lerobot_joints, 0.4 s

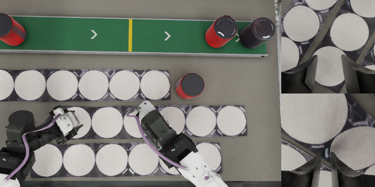R joints 39 97 56 -29 1 -2, 254 -100 25, 25 21 -94, 65 -76 0, 19. L joints -9 76 36 -6 37 33, 296 170 84, 44 -69 -58, -84 -54 0, 48. Camera 303 -12 878, 10 -3 -99, 1 -100 3
{"right_j1.pos": 39.2, "right_j2.pos": 97.4, "right_j3.pos": 56.0, "right_j4.pos": -28.7, "right_j5.pos": 0.9, "right_j6.pos": -1.5, "right_grip.pos": 20, "left_j1.pos": -9.4, "left_j2.pos": 76.2, "left_j3.pos": 35.9, "left_j4.pos": -6.0, "left_j5.pos": 37.2, "left_j6.pos": 33.3, "left_grip.pos": 53}

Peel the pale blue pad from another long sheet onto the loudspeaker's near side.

{"right_j1.pos": 38.6, "right_j2.pos": 98.0, "right_j3.pos": 54.2, "right_j4.pos": -26.0, "right_j5.pos": 0.1, "right_j6.pos": -2.4, "right_grip.pos": 19, "left_j1.pos": -0.7, "left_j2.pos": 80.0, "left_j3.pos": 29.5, "left_j4.pos": -2.1, "left_j5.pos": 43.7, "left_j6.pos": 43.0, "left_grip.pos": 0}
